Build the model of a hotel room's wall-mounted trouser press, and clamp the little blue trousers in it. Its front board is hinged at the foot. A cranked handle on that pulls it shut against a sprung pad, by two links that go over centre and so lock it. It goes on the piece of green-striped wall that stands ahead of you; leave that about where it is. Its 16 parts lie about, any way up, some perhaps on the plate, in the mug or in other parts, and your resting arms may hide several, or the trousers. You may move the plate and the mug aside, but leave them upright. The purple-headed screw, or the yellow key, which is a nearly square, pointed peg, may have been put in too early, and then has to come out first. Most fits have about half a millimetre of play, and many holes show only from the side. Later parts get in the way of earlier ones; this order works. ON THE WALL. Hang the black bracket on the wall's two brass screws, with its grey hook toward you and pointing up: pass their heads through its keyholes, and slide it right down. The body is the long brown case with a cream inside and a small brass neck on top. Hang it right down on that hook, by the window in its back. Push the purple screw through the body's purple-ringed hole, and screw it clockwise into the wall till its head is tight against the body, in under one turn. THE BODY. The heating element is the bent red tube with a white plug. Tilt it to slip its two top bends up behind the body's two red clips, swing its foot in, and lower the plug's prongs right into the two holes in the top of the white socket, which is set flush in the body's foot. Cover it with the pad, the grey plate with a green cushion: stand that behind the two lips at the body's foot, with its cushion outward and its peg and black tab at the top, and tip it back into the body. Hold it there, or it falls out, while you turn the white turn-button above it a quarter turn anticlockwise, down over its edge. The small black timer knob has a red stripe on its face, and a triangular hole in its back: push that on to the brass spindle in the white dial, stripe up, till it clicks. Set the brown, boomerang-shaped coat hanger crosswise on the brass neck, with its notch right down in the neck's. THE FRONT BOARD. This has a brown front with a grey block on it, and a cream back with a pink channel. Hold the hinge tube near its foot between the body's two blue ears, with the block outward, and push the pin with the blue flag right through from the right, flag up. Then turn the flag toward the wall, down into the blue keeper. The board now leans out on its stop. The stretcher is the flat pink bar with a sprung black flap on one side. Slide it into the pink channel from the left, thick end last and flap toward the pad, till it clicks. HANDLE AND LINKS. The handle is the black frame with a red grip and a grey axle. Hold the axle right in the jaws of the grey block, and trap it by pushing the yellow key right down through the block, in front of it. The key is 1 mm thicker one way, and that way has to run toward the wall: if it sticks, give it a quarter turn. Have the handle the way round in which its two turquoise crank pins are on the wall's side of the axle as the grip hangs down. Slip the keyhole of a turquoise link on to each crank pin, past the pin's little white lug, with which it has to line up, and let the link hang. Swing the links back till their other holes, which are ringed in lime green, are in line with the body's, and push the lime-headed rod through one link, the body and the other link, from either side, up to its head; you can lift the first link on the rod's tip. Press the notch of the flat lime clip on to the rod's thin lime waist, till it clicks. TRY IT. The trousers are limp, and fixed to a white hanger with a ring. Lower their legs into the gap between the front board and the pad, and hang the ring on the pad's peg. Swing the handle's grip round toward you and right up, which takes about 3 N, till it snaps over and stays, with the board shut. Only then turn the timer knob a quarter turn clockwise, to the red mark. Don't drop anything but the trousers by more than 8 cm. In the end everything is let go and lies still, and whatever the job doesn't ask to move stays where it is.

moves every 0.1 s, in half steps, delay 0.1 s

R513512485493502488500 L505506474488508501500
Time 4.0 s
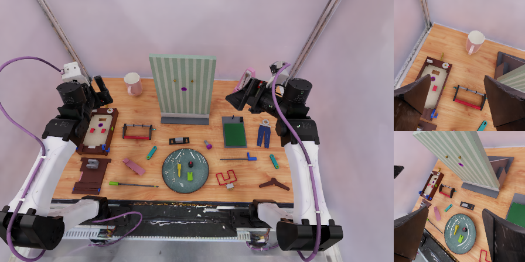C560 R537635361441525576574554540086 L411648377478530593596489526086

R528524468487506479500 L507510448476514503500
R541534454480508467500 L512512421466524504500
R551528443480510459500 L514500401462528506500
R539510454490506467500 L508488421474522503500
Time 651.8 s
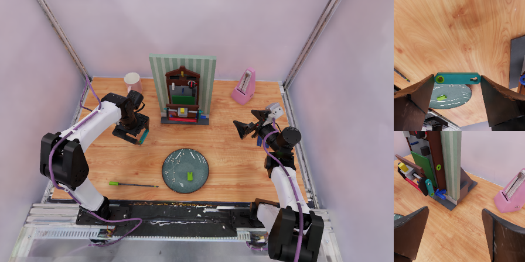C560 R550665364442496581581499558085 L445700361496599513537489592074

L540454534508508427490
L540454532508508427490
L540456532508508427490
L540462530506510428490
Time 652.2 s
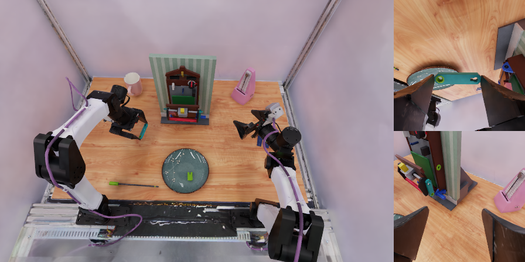C560 R550665364442496581581499558085 L444696365522596514530479593074

L540468530506510428490
L542474530504508426490
L542472530504508426490
L544466532504508426490
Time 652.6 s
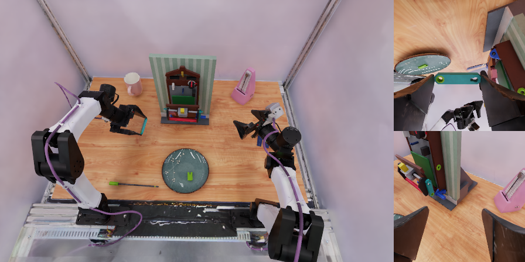C560 R550665364442496581581499558085 L445694370547587514523473594074

L546460533506506426490
L552456533506506424490
L558450533508504423490
L564452526506504434490
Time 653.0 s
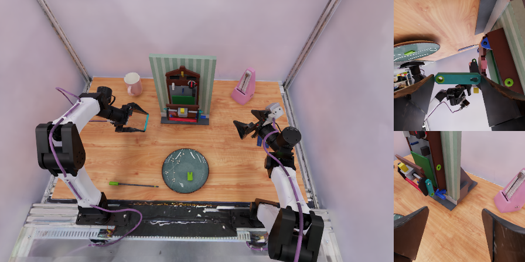C560 R550665364442496581581499558085 L448694374569572513515469594074

L563454518505504444490
L561454515505504454490
L557456511504506460490
L554462505502506464490
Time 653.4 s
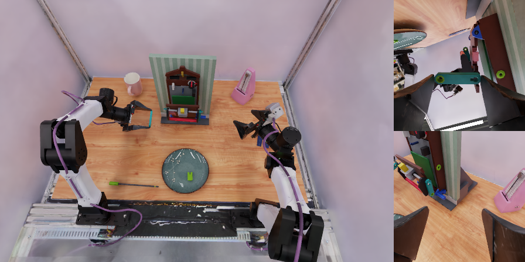C560 R550665364442496581581499558085 L453692377580558515507466594074

L544466501502506470490
L538472498501506474490
L538472498501506478490
L540472496503506480490
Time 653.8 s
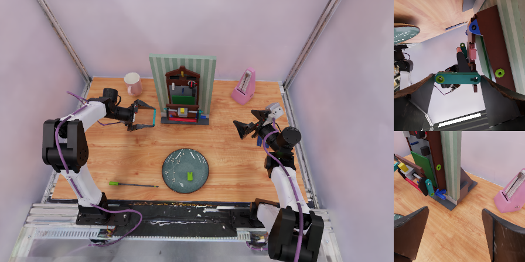C560 R550665364442496581581499558085 L457691378583554516505465594074

L542474494501508480490
L536474492501508482490
L528470494503508482490
L524470495503506482490
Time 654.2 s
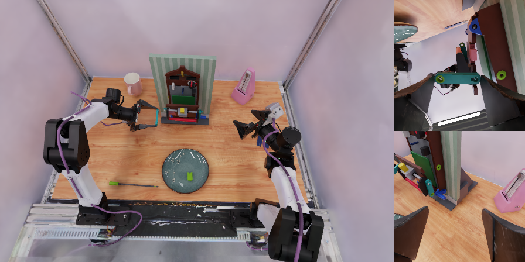C560 R550665364442496581581499558085 L460691378584553515505465594074

L522470495503506482490
L522472493503506482490
L522472491503508484490
L520472491503508484490
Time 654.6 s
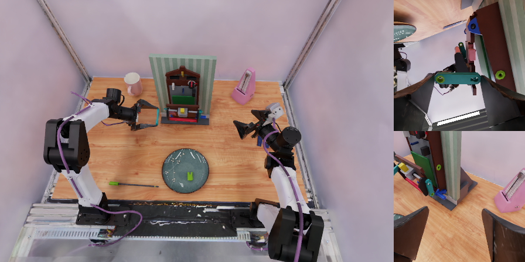C560 R550665364442496581581499558085 L461691379584552516504465594074

L514474493503506486490
L508480496501504490490
L502486496502502494490
L500492496
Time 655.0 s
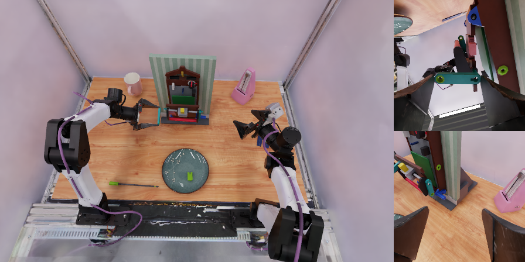C560 R550665364442496581581499558085 L463688378587547514504464593074

L500496498
hold
hold
hold
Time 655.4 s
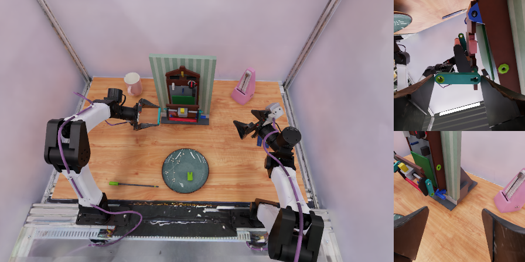C560 R550665364442496581581499558085 L463688378588545513504464593074

L502500502500502502490
L508500506500504500490
L512500507
L515498511500506500490
L513500513
L507502514
L502510508
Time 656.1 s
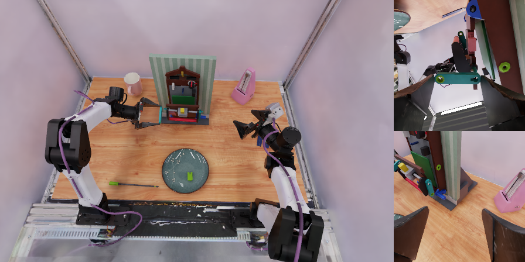C560 R550665364442496581581499558085 L464686378588545513506463593074

L502514506
L502514506
L502514508
L502512506
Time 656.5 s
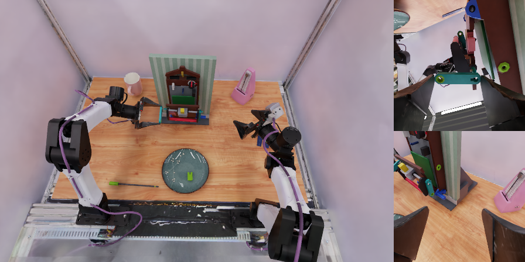C560 R550665364442496581581499558085 L465686379588545512506464593074

L502506504
hold
L500496500
hold
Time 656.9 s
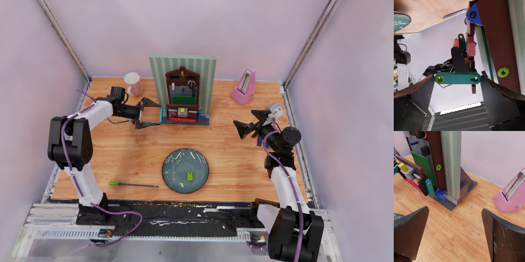C560 R550665364442496581581499558085 L465688379588545511507465593074

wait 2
L502500500
L506500500
L508500500
L512500499
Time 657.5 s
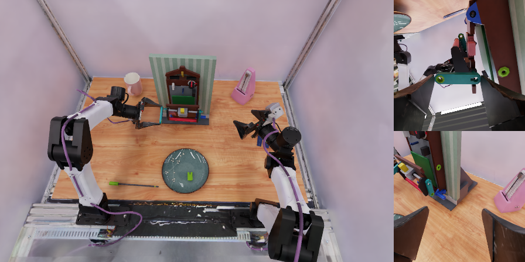C560 R550665364442496581581499558085 L465688379588545511507464593074

L512500501
L510500501
L506500502
L504502502
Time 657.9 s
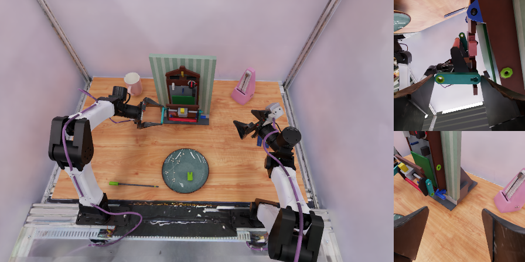C560 R550665364442496581581499558085 L467687379589545510508464593074

hold
hold
hold
hold
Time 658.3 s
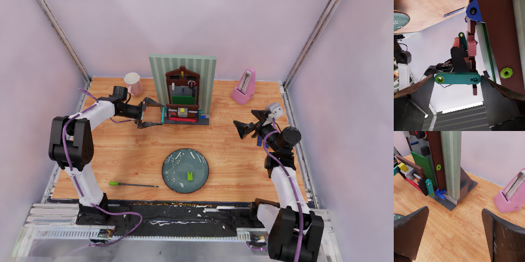C560 R550665364442496581581499558085 L467687379589545510508464593074

hold
L502504500
L506502500
L510500499
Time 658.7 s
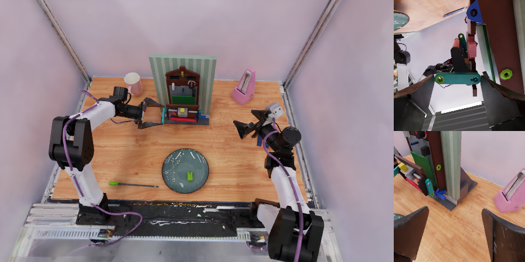C560 R550665364442496581581499558085 L468688379589545510507465593074

L512500499
L512498499
L512498501
L506498502
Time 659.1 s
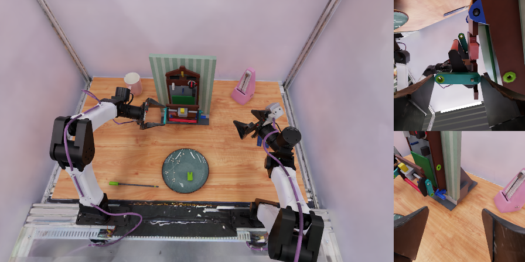C560 R550665364442496581581499558085 L470688378589544510507465593074

L502496502
L502496502
hold
hold
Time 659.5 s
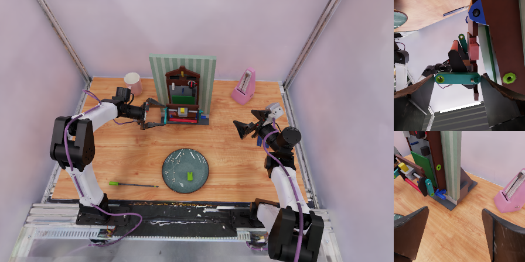C560 R550665364442496581581499558085 L470688379589544510507466594074

hold
hold
hold
hold
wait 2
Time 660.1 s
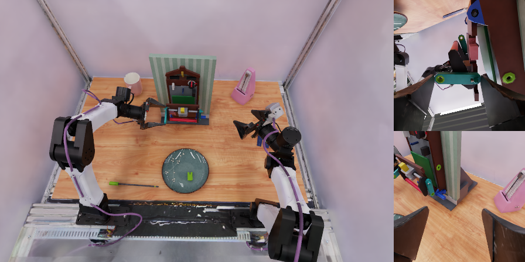C560 R550665364442496581581499558085 L470688379588545511507465593074

hold
hold
L498502502514500499490
L494506506528500496490
L494506506528500496490
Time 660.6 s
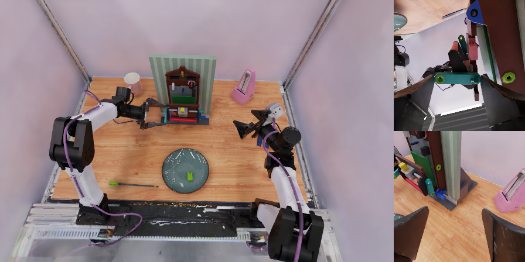C560 R550665364442496581581499558085 L470688379588545512507463593074

L497506510532500498490
L497502514534500498490
L495504512538500498490
L495504514540500500490
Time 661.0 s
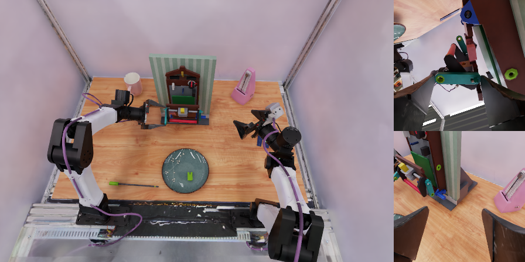C560 R550665364442496581581499558085 L470689379589542517506452587074

L495502512532500500490
L495500512524500501490
L495500510516500501490
L494500508512500501490
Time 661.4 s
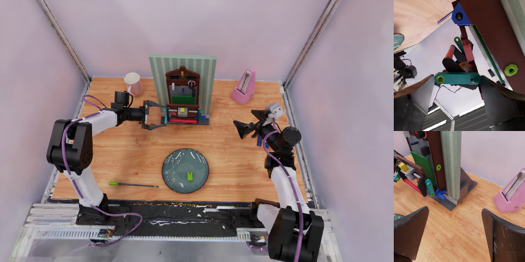C560 R550665364442496581581499558085 L470689380589539522505442581074

L494500506510500501490
L494500504508500502490
L496500502506500502490
L496500502
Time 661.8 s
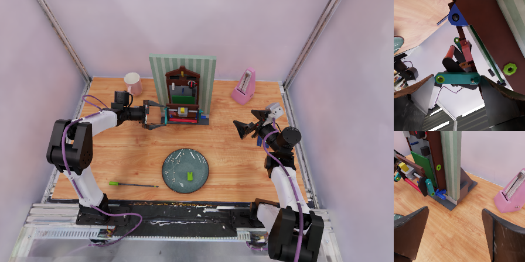C560 R550665364442496581581499558085 L470689380589539523506440580074

L496500502
L496500502
hold
hold
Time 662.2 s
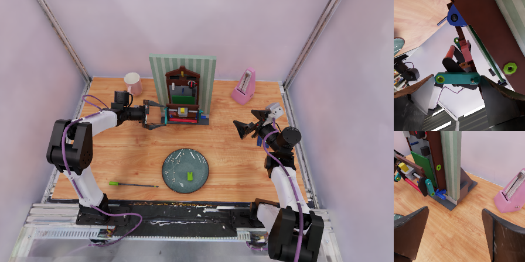C560 R550665364442496581581499558085 L470689380589539523506438579074

L502500500500500500514
L504500498500502500513
L504500498500502500512
hold
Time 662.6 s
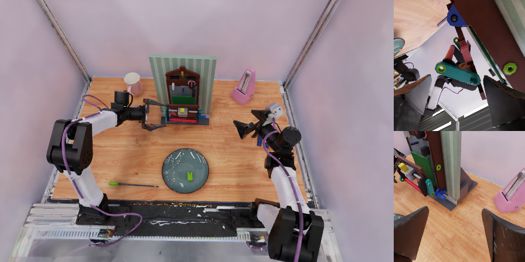C560 R550665364442496581581499558085 L470689380589539524506438578085

hold
hold
hold
hold
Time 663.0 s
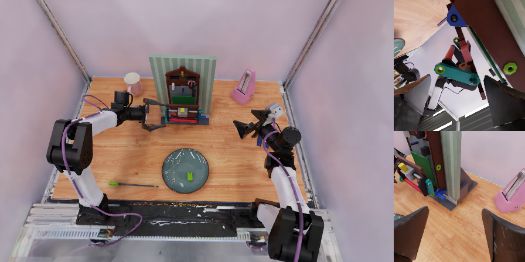C560 R550665364442496581581499558085 L470690380589539524506438578086

hold
hold
hold
hold
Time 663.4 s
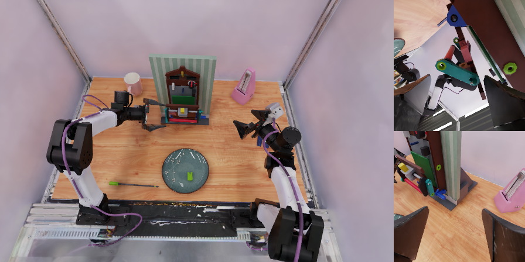C560 R550665364442496581581499558085 L470690380589539524506438578086

hold
hold
hold
hold
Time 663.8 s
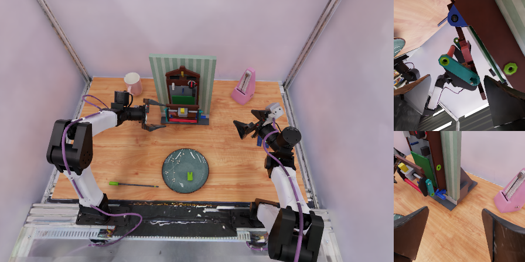C560 R550665364442496581581499558085 L470690380589539524506438578086

hold
hold
hold
hold
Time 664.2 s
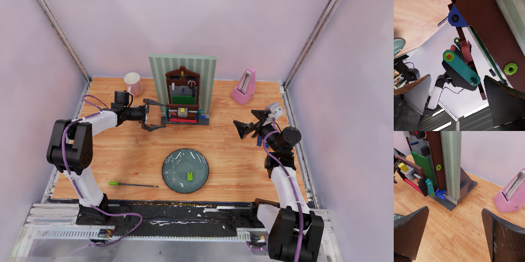C560 R550665364442496581581499558085 L470690380589539523506439579086

hold
hold
hold
hold
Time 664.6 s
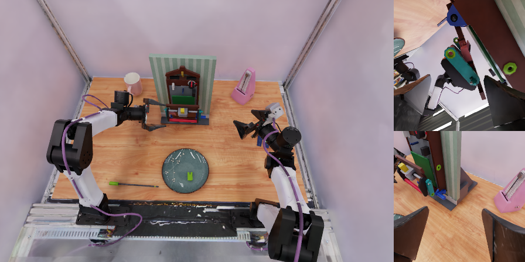C560 R550665364442496581581499558085 L470689380589539524506438578086

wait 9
R473512488498494496500 L482498499
R449522477498488494500 L466494498
R449522477496488494500 L466494498
R440534471494488492500 L462494498
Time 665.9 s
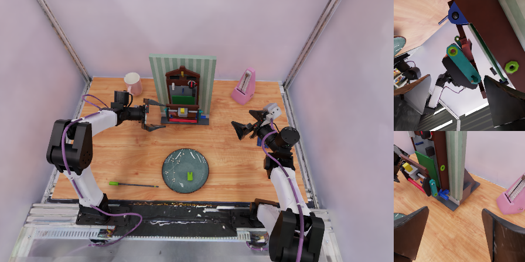C560 R546664363438496579579498562085 L469689380589539522507438578086

R442554469489490491500 L462492498
R430566464485488489500 L462490494
R448564471485492491500 L468488496
R452570471483494489500 L459484492506498504500
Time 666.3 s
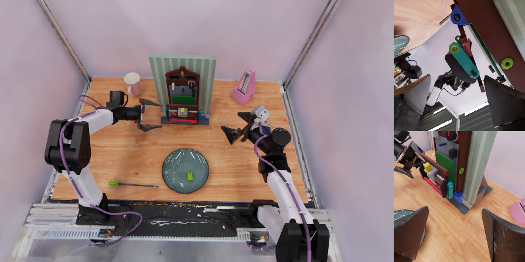C560 R535665358430497572572494569085 L465689380589539522507439579086

R450572469483494487500 L451478491512498505500
R432576460483490485500 L439472489516498507500
R448568467485492487500 L449470491516498505500
R452568469485494487500 L453470489521500509500
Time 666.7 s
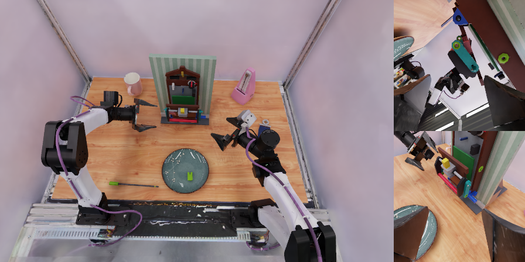C560 R524668353425502566565493575085 L459689379588541524508437577086

R452572469485494485500 L459472484525502513500
R434574460483488483500 L453472483529502516500
R450568467485492485500 L459474488527500514500
R454568471485494485500 L461478490527500516500
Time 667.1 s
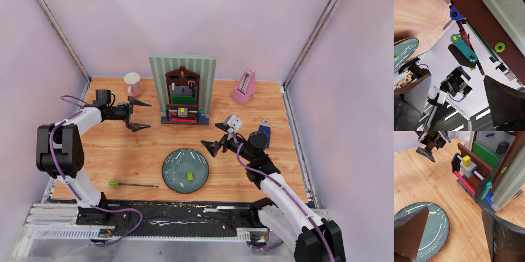C560 R514672348419508559558493581085 L453686378587542527512429570086

R450566471487494483500 L465484492529500518500
R434568462487488483500 L463486492531498520500
R450558471489492485500 L468488496525496519500
R452550475491494484460 L468490494527496518500
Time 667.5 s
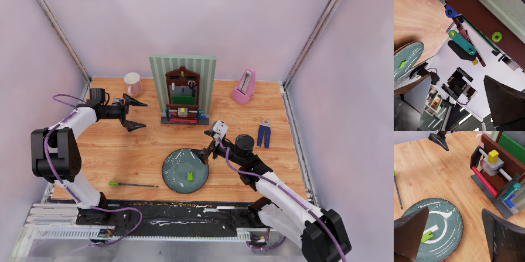C560 R504678342416515551551494586085 L450683376585542531517421559086

R448542475493492486460 L469496492525496521500
R430540466493486484460 L467500492527496522500
R444530475497490488482 L471504492521496519500
R445522477499492490487 L471506490521496519500
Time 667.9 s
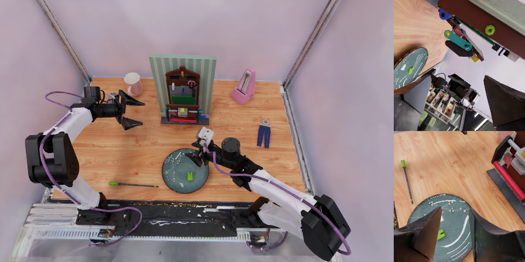C560 R495684336413524543544496590039 L448679376583543537523415547086

R442522475499492490495 L471508490523494519500
R426524468497486488500 L469508490525494521500
R441516477500490492500 L473506491523494519500
R443518479500490492500 L474502497527494520500
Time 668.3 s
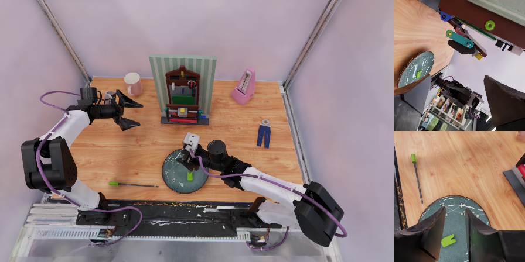C560 R485688331412530536536496593030 L446679374580544540529412538086

R441522477500490492500 L474504499529494520500
R424526468499486490500 L472506498531494522500
R438520473500488494500 L474504499527494518500
R439520475500490494500 L474502501529494520500
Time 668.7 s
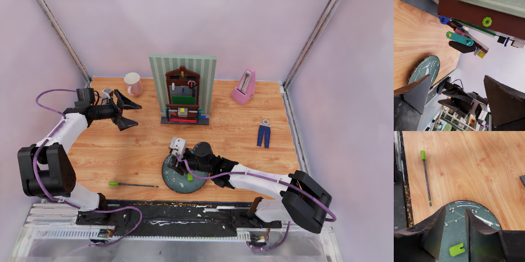C560 R476693327411536528529497596030 L444677373578544545535410527086

R437520476500490496500 L474502501529494520500
R420524470500486494500 L472504500531494522500
R436520474500488496500 L474504501527492518500
R437522476500490496500 L474504503529492518500
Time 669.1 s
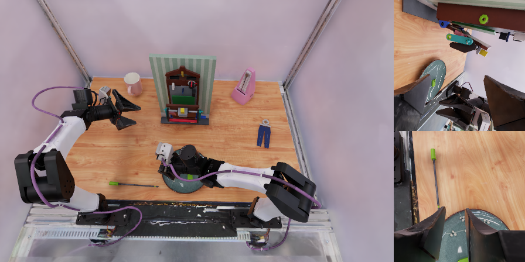C560 R466697322411541521521497598030 L443676372576543550541410515086

R435524476500490498500 L474504503529492520500
R420532470500486496500 L474502503533492522500
R436530474500490496500 L474502505527492518500
R439532477500490498500 L474500505529492520500
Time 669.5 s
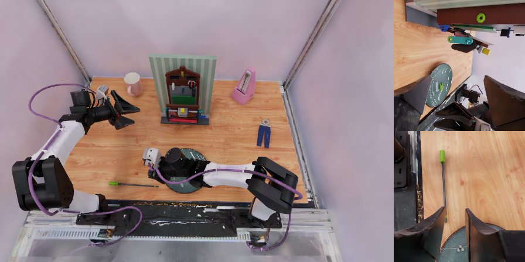C560 R456702319411544514515498599030 L442675371573541555546411504086

R437532478500490498500 L474502505531492520500
R423542476498490498500 L472504504533492522500
R441534477500492498500 L474504503527492518500
R445540479500492500500 L472498508535492522500
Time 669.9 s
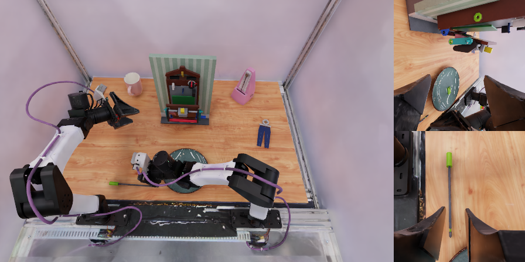C560 R447708316412548509510499600030 L441674370571538559552415493086

R445540483500494502500 L472496506539492524500
R449530489 L474502505533492522500
R467520488 L472496506539492524500
R485504489 L470492508546492527500
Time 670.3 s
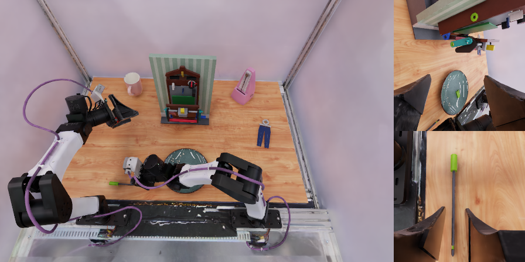C560 R440715315413550506507500600030 L440673369569535564558421480086

R488490493500500506500 L468496504550492529500
R490490495 L466490504554492531500
R490492493 L464484506558492533500
R490492495 L464484508558492533500
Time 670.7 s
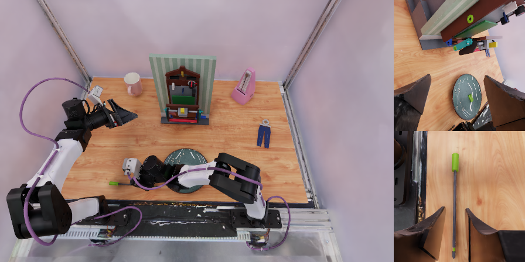C560 R440715314413549506507500600030 L439671367567528569565434464086

R492494494 L464486506558492533500
R496498498 L464486506558492533500
L462484504558492531500
R502504502 L462482504558492531500
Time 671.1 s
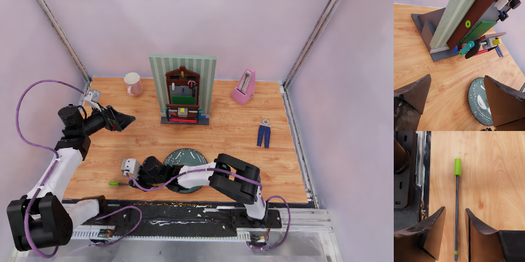C560 R438714313412547505506500600030 L437669366564518574572454449086

R502506502 L464480502558492531500
R502506502 L468480502552494527500
R502506502 L472482502545494523500
R502506500 L472484502541494522500
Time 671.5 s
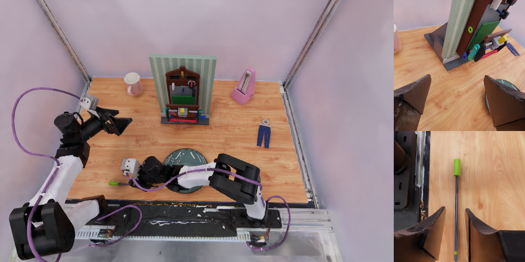C560 R438714313412547506507500600030 L434667365563508578577476441086

R502504500 L472488500537494520500
R502504500 L472488496537496520500
L474490497531494514500
L480494499523494511500
